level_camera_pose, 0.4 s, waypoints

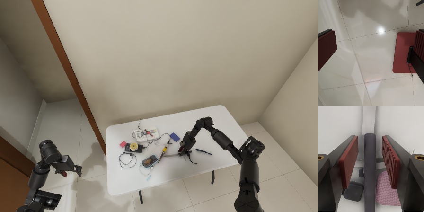R 185 1176 628, -26 96 -6, -23 0 97, 29. L -540 1057 403, 0 100 -1, 100 0 6, 84. Camera 1200, 1 72 70, 100 -1 0
R546794407474596494477500597029 L365764351500600499600500506084

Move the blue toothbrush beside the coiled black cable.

R546795407474596494477500597021 L365764351500600499600500506085
